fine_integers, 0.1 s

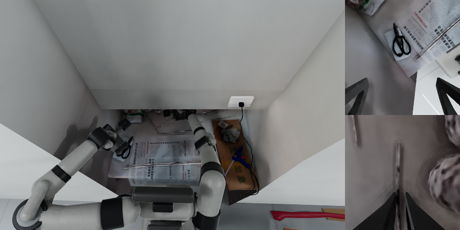R 595 -12 15, 13 34 -93, 96 20 21, 13. L 277 253 344, 31 0 -95, -63 -75 -21, 89. Camera -90 -43 1241, 50 3 -87, 3 -100 -2
59508,-1247,1457,-18418,-23497,-5428,1256,27724,25283,34430,-27996,10664,-4470,8906

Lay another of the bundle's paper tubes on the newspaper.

59224,-1153,1056,-18440,-23469,-5423,415,27724,25283,34430,-27996,10664,-4470,8906
